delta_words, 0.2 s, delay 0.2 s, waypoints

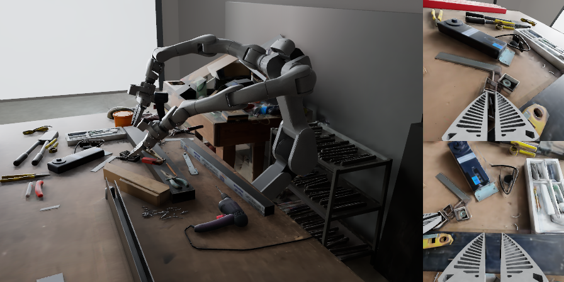R -425 688 2169, -36 92 -16, -42 0 91, 30. L -403 784 1962, -70 67 23, 14 -19 97, 13. Camera 822, 0 34 94, 100 0 0

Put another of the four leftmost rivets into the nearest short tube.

R near 1 tipaway 0 close 1 L right 8 up 37 near 13 tipaway 0 close 1
